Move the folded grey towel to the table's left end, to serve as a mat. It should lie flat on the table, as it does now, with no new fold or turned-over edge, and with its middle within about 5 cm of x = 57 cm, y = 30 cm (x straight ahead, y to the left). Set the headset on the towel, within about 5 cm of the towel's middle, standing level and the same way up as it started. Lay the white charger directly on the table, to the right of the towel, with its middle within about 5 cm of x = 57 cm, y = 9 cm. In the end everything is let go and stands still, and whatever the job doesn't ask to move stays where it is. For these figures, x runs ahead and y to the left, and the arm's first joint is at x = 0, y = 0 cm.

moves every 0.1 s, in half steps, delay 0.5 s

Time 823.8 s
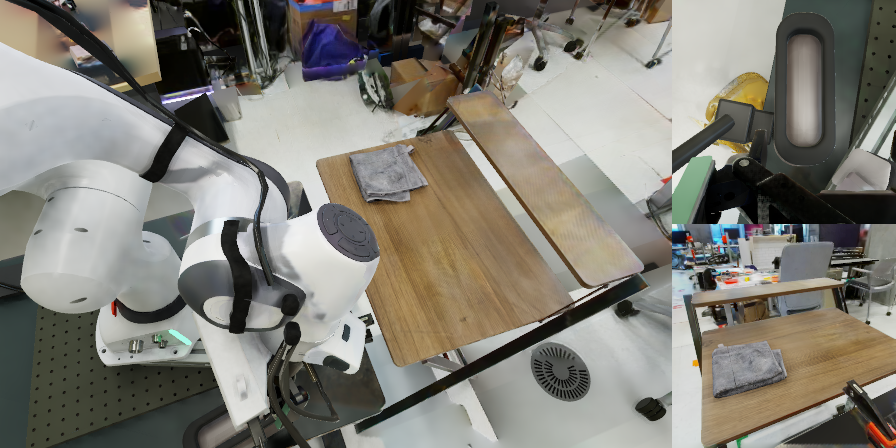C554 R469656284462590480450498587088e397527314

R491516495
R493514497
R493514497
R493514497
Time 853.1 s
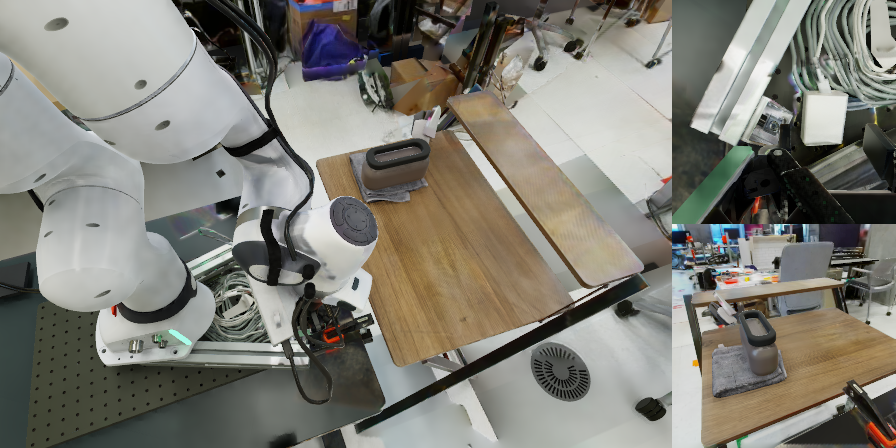C554 R476683325468595504458482589056e432523322

R486518513
R486518515
R484520515
R484520513
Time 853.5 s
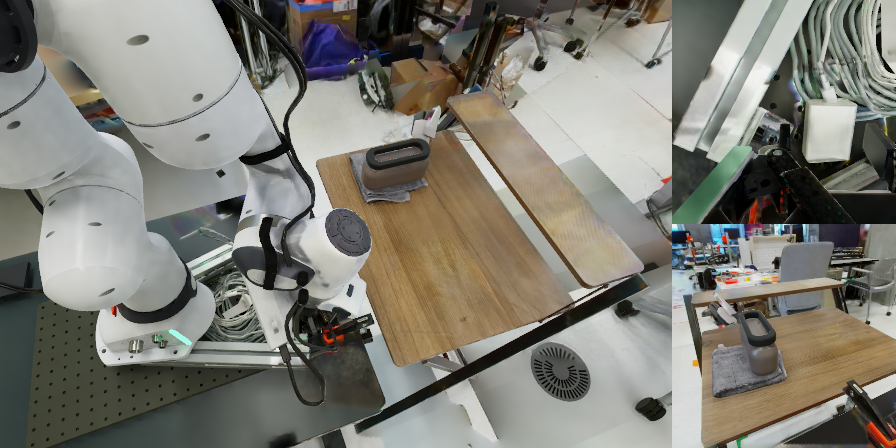C554 R474690325467594504457481589056e441524325

R482518511500500502460
R479514510498500502460
R477510510499500504460
R479512506499502504460
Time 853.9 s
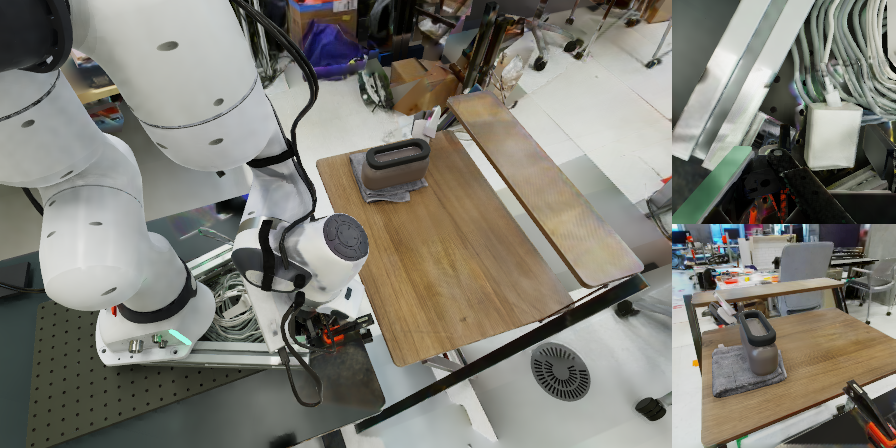C554 R474692326467594505458481589055e445525326

R481510505498502502463
R481510505498502502463
R481510505498502502463
R481510505
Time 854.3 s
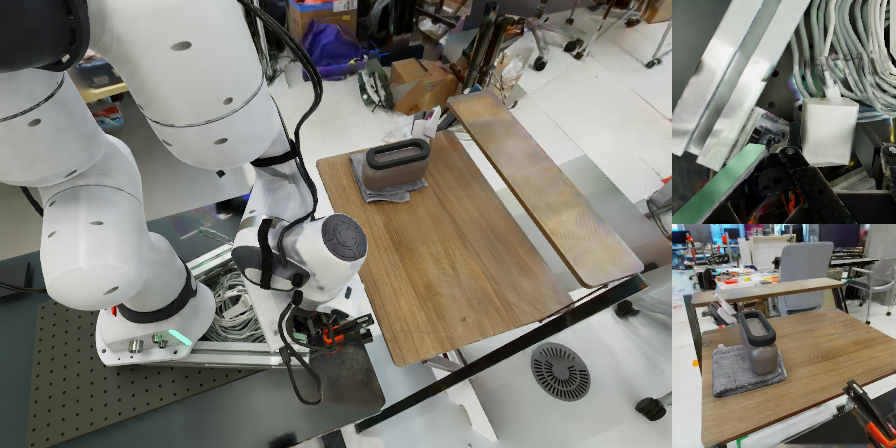C554 R474693326468595505457481588040e446525327

R481510505
R481510505
R481510505
R481510505
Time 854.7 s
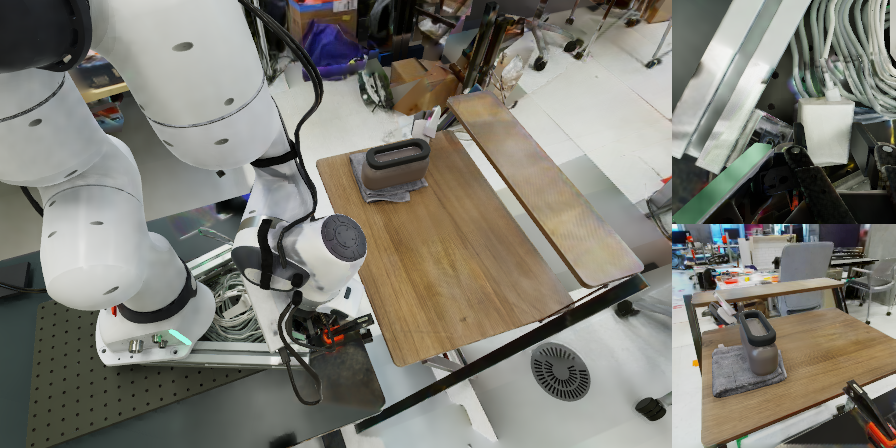C554 R474693326468595505457481588037e446525327

R481510505
R481510505
R481510505
R481510505
R481510505
R481510505
R481510505
R481498505
R478486504
R480462503
R483438505
R500406512502506502490
R515384518504508499490
R513402516504508497490
R505430515502506498490
R492460512
R483480509
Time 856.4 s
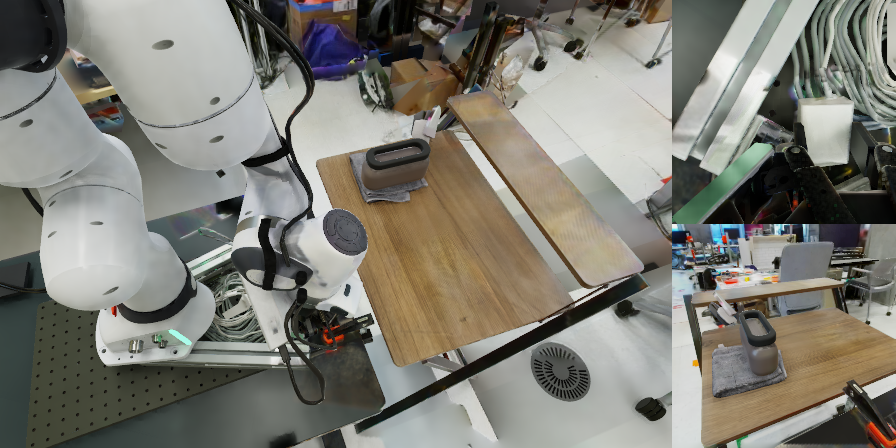C554 R473690325466594502455482588036e442524325

R481490505
R479492506
R485492505
R491492506
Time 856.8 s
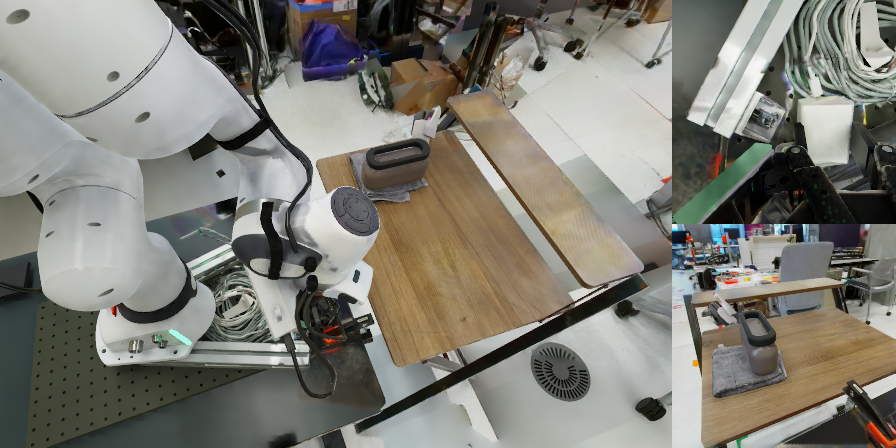C554 R477679326468595504456481588036e426522320

R497494505
R498496502
hold
hold
